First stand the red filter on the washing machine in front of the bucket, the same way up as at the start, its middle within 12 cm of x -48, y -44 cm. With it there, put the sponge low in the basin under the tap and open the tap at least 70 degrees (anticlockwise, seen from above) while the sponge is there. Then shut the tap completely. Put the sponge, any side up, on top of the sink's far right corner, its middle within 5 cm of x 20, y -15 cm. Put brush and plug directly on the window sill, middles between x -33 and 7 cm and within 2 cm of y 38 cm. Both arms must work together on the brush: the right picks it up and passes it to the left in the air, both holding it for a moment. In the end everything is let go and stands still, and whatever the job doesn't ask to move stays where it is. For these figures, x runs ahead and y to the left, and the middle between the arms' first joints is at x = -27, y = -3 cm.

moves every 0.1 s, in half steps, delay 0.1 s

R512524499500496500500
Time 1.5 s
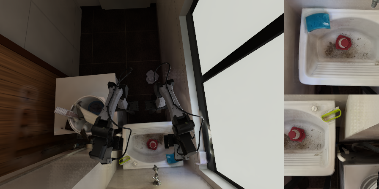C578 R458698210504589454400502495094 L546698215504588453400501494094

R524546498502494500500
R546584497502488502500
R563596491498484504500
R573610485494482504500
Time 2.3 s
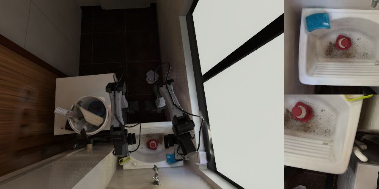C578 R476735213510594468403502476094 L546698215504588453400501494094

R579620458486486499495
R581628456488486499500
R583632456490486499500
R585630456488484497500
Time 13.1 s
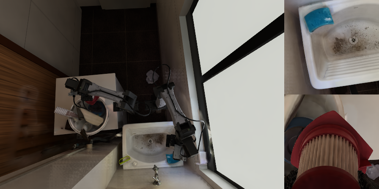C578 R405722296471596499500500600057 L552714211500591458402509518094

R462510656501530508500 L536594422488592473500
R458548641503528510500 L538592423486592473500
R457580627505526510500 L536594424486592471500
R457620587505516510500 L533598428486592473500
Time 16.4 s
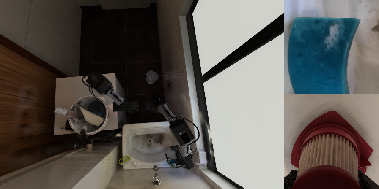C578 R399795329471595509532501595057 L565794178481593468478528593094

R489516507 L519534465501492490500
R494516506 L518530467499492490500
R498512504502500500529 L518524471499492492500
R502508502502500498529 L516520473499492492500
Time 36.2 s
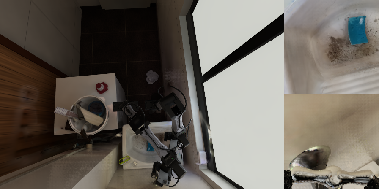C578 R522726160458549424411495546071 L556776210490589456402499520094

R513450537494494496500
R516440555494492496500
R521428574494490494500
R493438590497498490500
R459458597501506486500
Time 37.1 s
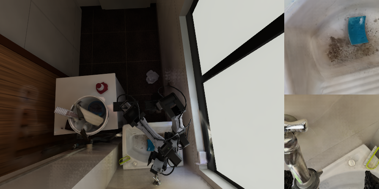C578 R514729177457556429415501552071 L556776210490589456402499520094

R370594555519552465494
R388604546519554461494
R418618524517554459488
R435636511519554459488
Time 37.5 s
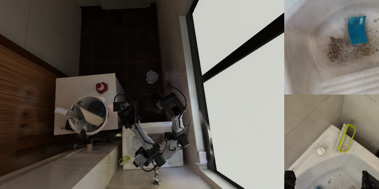C578 R491746183448570450433504575063 L556776210490589456402499520094

R446654496521548463488
R448660494520544467488
R451630490514528477488
R453598485505516484488
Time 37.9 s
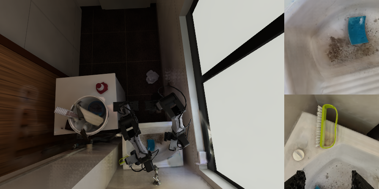C578 R478774181450583474459504591042 L556776210490589456402499520094

R465564483501504490488
R473548484498498494488
R486528493500494496490
R496514502504494498495
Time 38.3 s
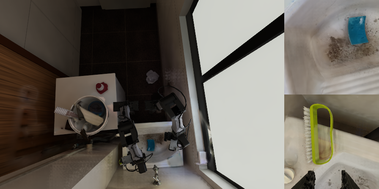C578 R472782178452584474464508593026 L556776210490589456402499520094

R501504508506494498500
R501502512506494500500
R499500512506494500500
R499500514508496501500
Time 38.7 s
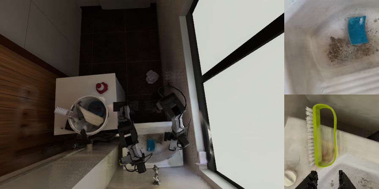C578 R472783176453584473463509593023 L556776210490589456402499520094

R499500514508496501500
R499498512506498500500
R497498512
R497498512
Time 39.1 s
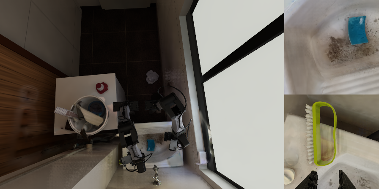C578 R472784177454585473462508592023 L556776210490589456402499520094

R497496510
R498494504
R500494502
R500494498
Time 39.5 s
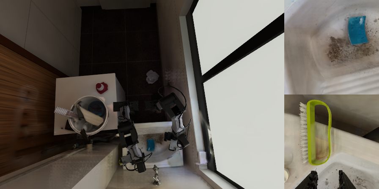C578 R472784178453585476461505592023 L556776210490589456402499520094

R500494498
R500494496
R500494496
R500494496
R500494496
R500494496
R500494496
R503514482492500497532
R504534468486500497532
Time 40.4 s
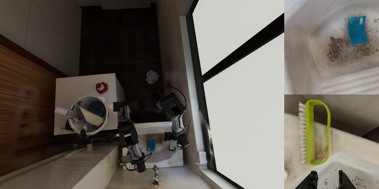C578 R472784179453585476461505592031 L556776210490589456402499520094

R499554458484500495532
R491576455486500495517
R483588465494498498508
R480586472
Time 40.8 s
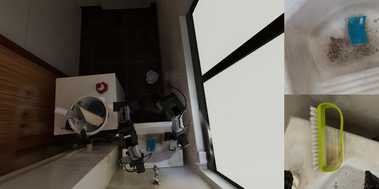C578 R471788174455584470462512592071 L556776210490589456402499520094

R486570475
R490560473
R492554475
R494550475
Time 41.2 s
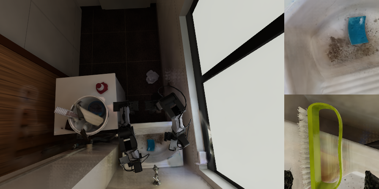C578 R468796172455584471462511592071 L556776210490589456402499520094

R496544478
R498538478
R502532478
R504530478
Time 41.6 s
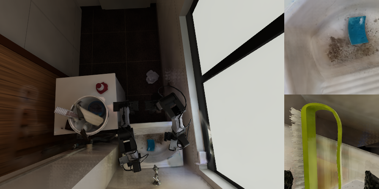C578 R466799172455585472462511592071 L556776210490589456402499520094

R503528480496500500495
R503528482496500500495
R503528484496500500490
R503528486496500500490
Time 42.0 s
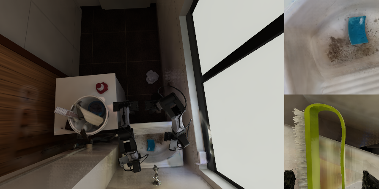C578 R466799171455584471462511592065 L556776210490589456402499520094

R501524490498500500490
R501512492498500500490
R501494492498500500490
R502482498498500500490
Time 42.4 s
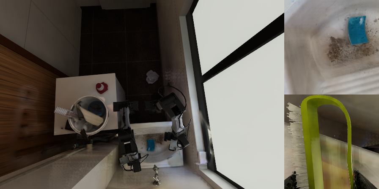C578 R466803169455584470462512592048 L556776210490589456402499520094

R502468504500500500490 L492500497506496506500
R501456508500500500490 L486498493513490515500
R509438519498500496490 L473498488524480528495
R518420529499498492495 L458506493535474543495
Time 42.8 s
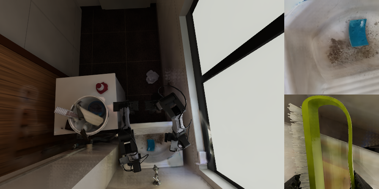C578 R466802169455584470462512592045 L557774208490589455401497516093

R534408559499498482495 L438516501548468556490
R550410580500498474495 L425520511555464564491
R574412610503496460505 L419516514559462569490
R595412627504494448500 L415514516561460571492
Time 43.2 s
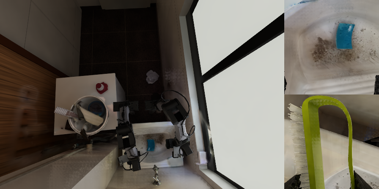C578 R469791176463587468462518591045 L555772201479591465403478499081

R604420616505494432500 L412512518561460573490
R605430598506494422500 L410508517563460573492
R597454567508494414500 L408504517563460575490
R592472553511492411500 L408500517563460575492
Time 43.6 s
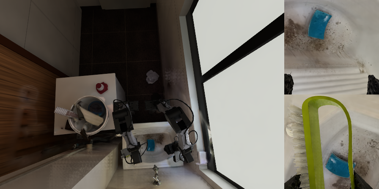C578 R483778190492593465465531589045 L548773197459588478415454473068

R589480541511492409500 L408496517563460575490
R588474529507492406500 L409494515565460575493
R597460517501490404500 L409490511565460575490
R600450509495488401500 L409488507565460577493
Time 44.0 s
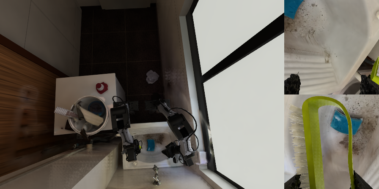C578 R492779196530591472478535591045 L541773194438577485439441447056

R600448507495488401500 L413484508563460575490
R595452511497488402500 L417482506563462575493
R585458512500488412500 L425482507557466566493
R573456513500488422500 L431484505552470560500
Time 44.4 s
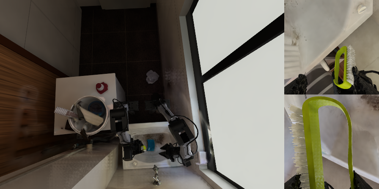C578 R505776196569567473495542590045 L532772191420558485472442424043

R558452508497490438500 L441484508546476552495
R545454509494490449500 L449488510541480545500
R531460510495492466500 L459494515533488537500
R521468512498492476500 L465498517528492528500
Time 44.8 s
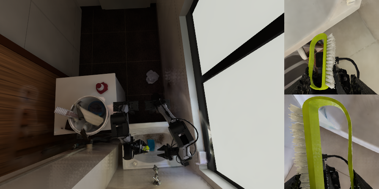C578 R511773195581552473503544590045 L528770190414547482488447416039

R515474515499492482500 L468502520524496524500
R513480517501494486500 L470504522523498520500
R511484517503494488500 L470506522523500520500
R509486519503494488500 L470506522521500518500
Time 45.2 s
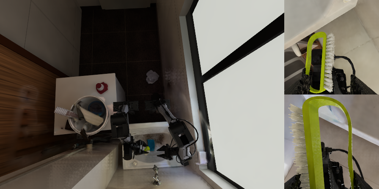C578 R512771195584547472504545589045 L528769189412544481492448415039

R509490517503494490500 L474504522521500516500
R505492512500496494500 L483498517515500511500
R504492506 L491496513510500507500
R502496502 L495500510506500504500
